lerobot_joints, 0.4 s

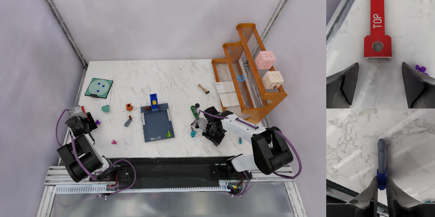R joints 23 80 38 -49 1 -28, 154 -254 13, 0 0 -100, 79 -61 0, 11. L joints 36 76 16 28 10 6, 272 472 32, 77 36 -53, 42 -91 0, 63. Camera -167 28 953, 50 0 -87, -1 -100 -1
{"right_j1.pos": 23.3, "right_j2.pos": 79.5, "right_j3.pos": 37.8, "right_j4.pos": -49.2, "right_j5.pos": 0.5, "right_j6.pos": -28.3, "right_grip.pos": 13, "left_j1.pos": 36.2, "left_j2.pos": 75.8, "left_j3.pos": 16.1, "left_j4.pos": 28.1, "left_j5.pos": 9.7, "left_j6.pos": 6.4, "left_grip.pos": 73}

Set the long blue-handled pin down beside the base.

{"right_j1.pos": 23.9, "right_j2.pos": 78.7, "right_j3.pos": 42.3, "right_j4.pos": -55.1, "right_j5.pos": 0.5, "right_j6.pos": -27.5, "right_grip.pos": 0, "left_j1.pos": 36.2, "left_j2.pos": 75.8, "left_j3.pos": 16.1, "left_j4.pos": 28.3, "left_j5.pos": 9.7, "left_j6.pos": 6.4, "left_grip.pos": 73}
